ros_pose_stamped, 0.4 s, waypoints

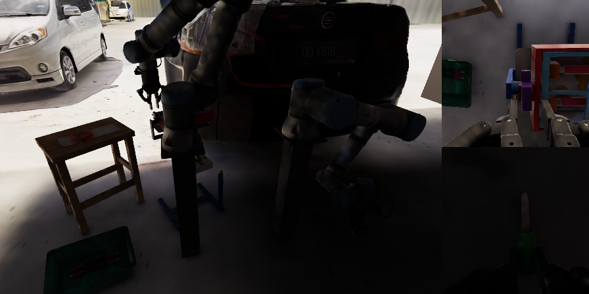R -93 -605 58, -2 -9 -100, -98 20 0, 20. L 267 353 681, 0 -1 -100, 38 -93 1, 26. Camera -888 276 1096, 85 -18 -49, -20 -98 0
right_pose: {position: {x: -0.0930, y: -0.6048, z: 0.0585}, orientation: {x: 0.632, y: -0.774, z: 0.029, w: 0.036}}
right_gripper: {position: 0.0198}
left_pose: {position: {x: 0.2673, y: 0.3530, z: 0.6815}, orientation: {x: 0.981, y: 0.193, z: 0.000, w: 0.003}}
left_gripper: {position: 0.0261}

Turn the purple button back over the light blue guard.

right_gripper: {position: 0.0000}
left_pose: {position: {x: 0.2667, y: 0.3534, z: 0.6485}, orientation: {x: 0.981, y: 0.194, z: 0.022, w: -0.001}}
left_gripper: {position: 0.0260}
